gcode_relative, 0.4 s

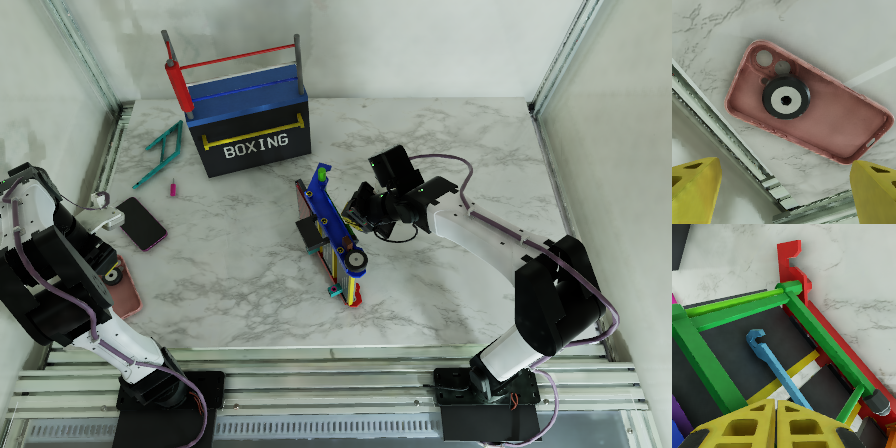R 308 -43 143, 29 56 -77, -33 -70 -63, 0. L 240 479 101, 0 0 -100, -52 -86 0, 65. Camera -170 -5 946, 50 -1 -87, -1 -100 1

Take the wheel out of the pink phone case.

T1 G91 G1 X3.9 Y-8.3 Z3.3 A-0.1 B0.1 C0.1 S0.0
T2 G91 G1 X0.8 Y-0.1 Z-12.9 A0.2 B-0.1 C0.1 S65.8
